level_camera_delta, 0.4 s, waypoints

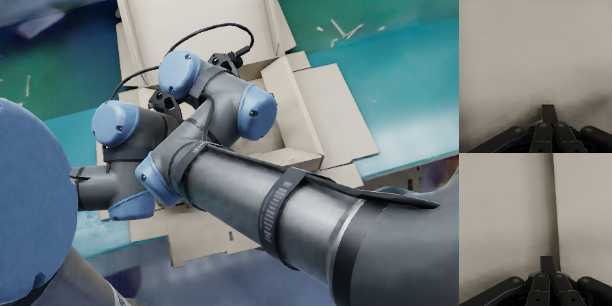R 21 690 443, 45 86 25, 87 -48 11, 0. L -101 726 399, 41 85 32, 89 -46 8, 0. Camera 752, -7 89 46, 100 8 0

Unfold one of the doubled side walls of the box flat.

R525530505502501494499 L500500500500500500501
